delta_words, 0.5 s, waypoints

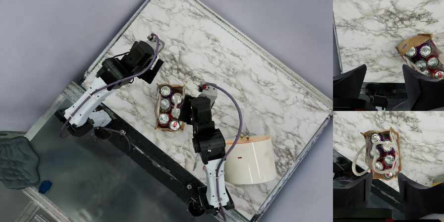R 85 880 76, -10 79 60, 97 22 -13, 53. L -83 911 245, 35 83 43, 79 -2 -61, 76. Camera 1204, 0 100 8, 100 0 0

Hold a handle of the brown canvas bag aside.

R left 19 down 21 away 15 tipnear 5 ccw 5 tipleft 3 close 1 L left 3 down 14 away 7 tipnear 3 cw 1 tipleft 3 close 6
